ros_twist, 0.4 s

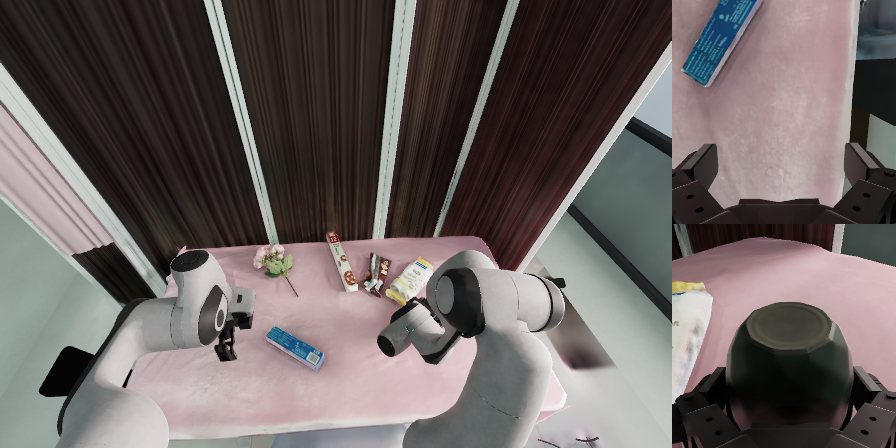R 495 -401 34, 56 -71 -42, -79 -62 0, 80. L 320 245 294, -5 -1 -100, -100 1 5, 85. Camera -49 -7 1075, 70 -5 -71, -9 -100 -2

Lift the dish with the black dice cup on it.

right_twist: {linear: {x: 0.000, y: 0.000, z: 0.004}, angular: {x: 0.00, y: 0.00, z: 0.00}}
right_gripper: {position: 0.040}
left_twist: {linear: {x: 0.000, y: 0.000, z: 0.000}, angular: {x: 0.00, y: 0.00, z: 0.00}}
left_gripper: {position: 0.085}
